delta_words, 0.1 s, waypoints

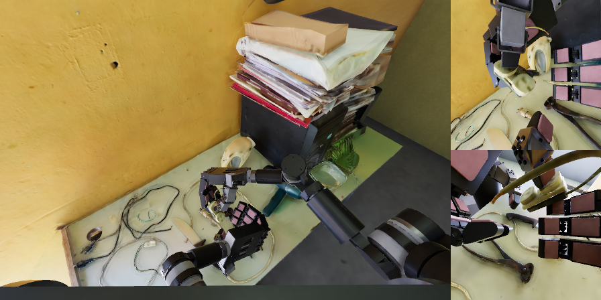R -45 715 357, -75 -3 -66, -39 82 42, 20, tips -23 92 161, -32 128 156, -38 131 117, -37 148 91. L 7 768 317, -11 98 15, -56 6 -83, 53, tips -24 -98 156, -26 -153 166, -32 -173 141, -30 -192 114. Base. Camera 901, 0 74 67, 100 0 0

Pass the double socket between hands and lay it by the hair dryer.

R left 26 up 70 away 24 tipaway 0 close 1t500500500i500501500m500500500r500501501 L left 4 down 21 near 4 tipleft 1 close 1t501499499i500500500m500500500 B500500501
